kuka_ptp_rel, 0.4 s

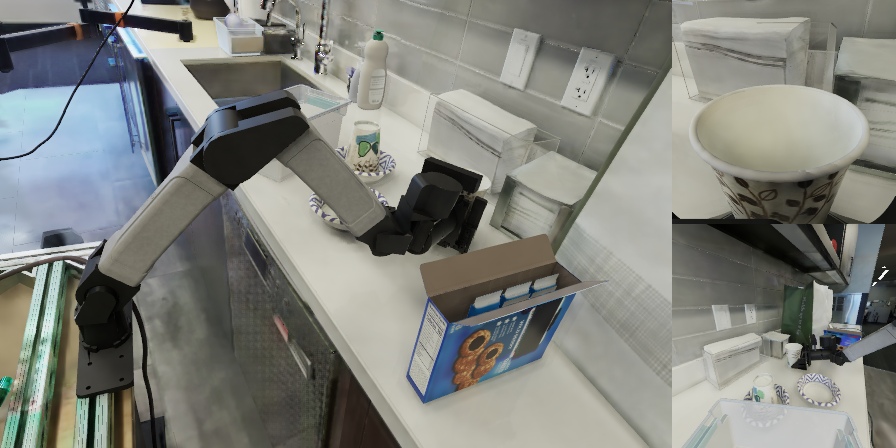R joints -9 131 84 36 -40 -7, 608 14 12, 84 52 -15, 53 -85 -1, 65. Camera 111 -522 463, 35 75 -56, 92 -37 9

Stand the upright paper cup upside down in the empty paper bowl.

PTP_REL {A1 0.12, A2 -4.03, A3 0.24, A4 -2.51, A5 1.08, A6 2.19}
GRIP(62.6)
